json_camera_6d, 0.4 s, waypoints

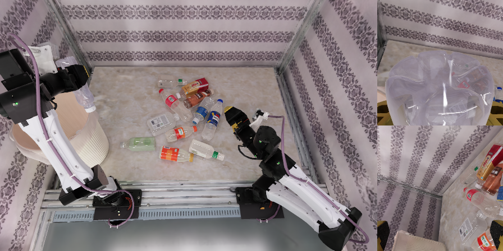R 156 -40 795, -48 -71 51, 38 36 85, 92. L -346 -160 640, 14 -52 84, 96 -12 -24, 49. Camera 950, 2 -49 -87
{"right": {"position": [0.156, -0.040, 0.795], "rotation": [0.792, -0.603, -0.096, 0.377, 0.360, 0.853], "gripper": 0.092}, "left": {"position": [-0.346, -0.160, 0.640], "rotation": [-0.226, -0.847, -0.481, 0.964, -0.121, -0.238], "gripper": 0.049}}

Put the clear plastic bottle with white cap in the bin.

{"right": {"position": [0.224, -0.040, 0.813], "rotation": [0.839, -0.501, -0.213, 0.459, 0.441, 0.771], "gripper": 0.093}, "left": {"position": [-0.410, -0.162, 0.622], "rotation": [-0.173, -0.837, -0.520, 0.979, -0.204, 0.002], "gripper": 0.025}}
